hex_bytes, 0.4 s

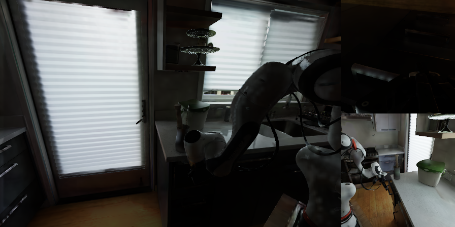R 185 561 636, 25 90 35, -92 34 -19, 0. Camera 475, 1 29 96, 100 -3 0

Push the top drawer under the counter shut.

7017FC865828786802FF9
